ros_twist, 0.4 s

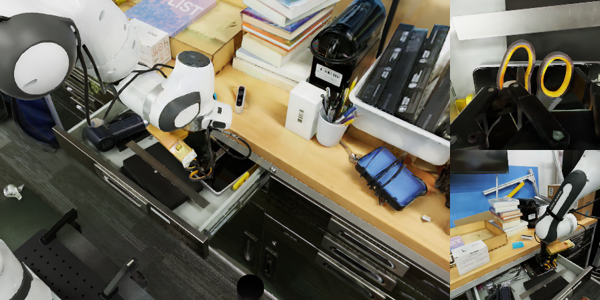R 515 -8 258, -6 2 -100, 11 99 2, 50. Camera 37 -542 1157, 48 43 -76, 66 -75 0

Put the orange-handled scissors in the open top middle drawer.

twist: {linear: {x: 0.028, y: 0.001, z: -0.045}, angular: {x: 0.00, y: -0.02, z: 0.01}}
gripper: {position: 0.011}
